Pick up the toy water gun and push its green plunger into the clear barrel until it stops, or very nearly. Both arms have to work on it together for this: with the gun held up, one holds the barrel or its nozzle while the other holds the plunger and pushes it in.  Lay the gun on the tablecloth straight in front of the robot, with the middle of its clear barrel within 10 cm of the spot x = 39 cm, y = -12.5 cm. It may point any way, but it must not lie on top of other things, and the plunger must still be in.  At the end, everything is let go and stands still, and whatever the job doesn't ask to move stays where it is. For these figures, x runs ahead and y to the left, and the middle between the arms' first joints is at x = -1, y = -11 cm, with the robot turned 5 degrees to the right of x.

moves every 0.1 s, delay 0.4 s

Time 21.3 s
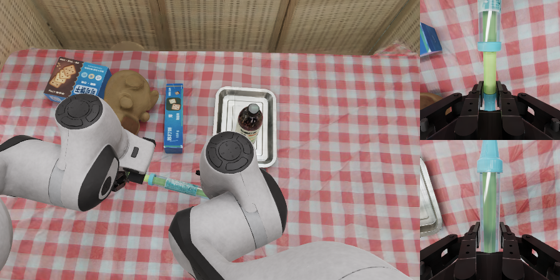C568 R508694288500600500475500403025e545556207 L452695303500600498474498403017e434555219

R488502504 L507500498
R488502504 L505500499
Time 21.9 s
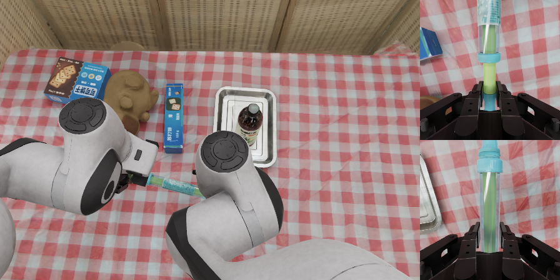C568 R507694289500600500475500403025e545556208 L454696303500600499474499403017e434555219

R490516503 L502513500
R491531503 L502528500
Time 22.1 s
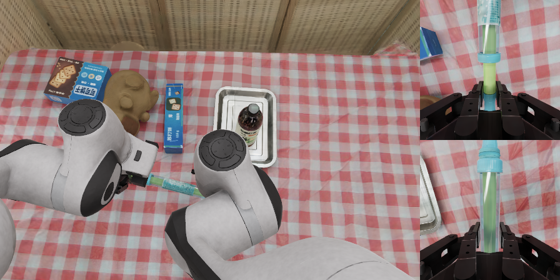C568 R507694289501600500475500403025e545556208 L454696302500600500474500403017e434555219

R491543503 L501541500
R492543503 L501540501
R493542504 L501539502
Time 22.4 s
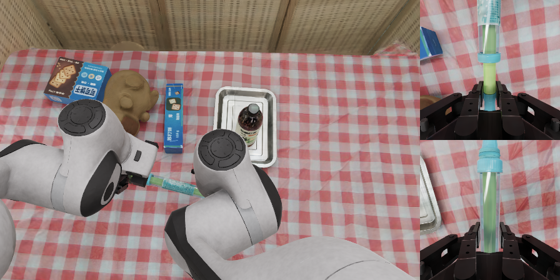C568 R507695289501600500475500403025e545557208 L454696302500600500474500403017e434555219

R493537505 L501534504
R494531506 L500529506
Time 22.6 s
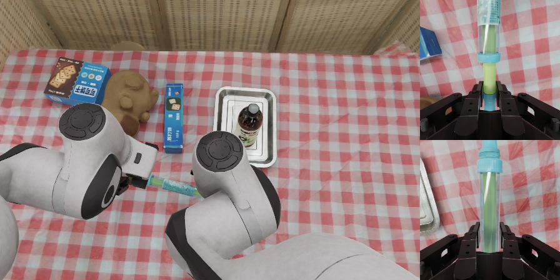C568 R507697288502600499475500403025e544557211 L454699302500600501474501403017e434556221

R494527507 L500525507
R494522507 L500521507
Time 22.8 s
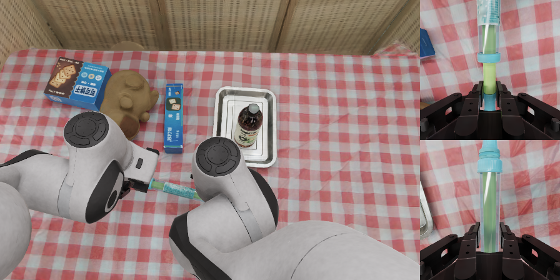C568 R507703288502600499476499403025e544559215 L454704301500600501474501403017e435557225

R494519508502502502490 L500518508
R494516507502502502490 L499516508
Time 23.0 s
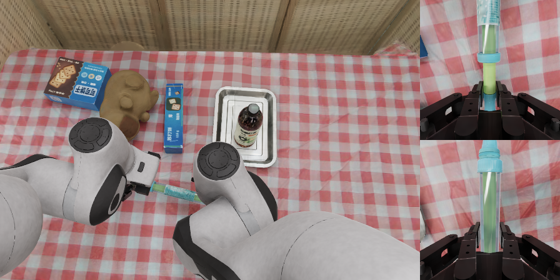C568 R507708287502600498476499403025e544561220 L454709301501600500474500403017e436559230

R494515507502502501490 L500514508
R494514507 L500514508
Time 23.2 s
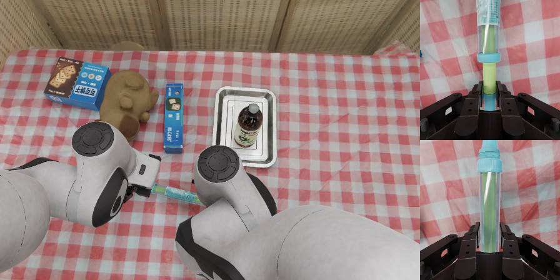C568 R507712287502600498476499403025e544562222 L454712301501600500474500403017e437560233

R494514507 L500515508
R494513507 L499513507
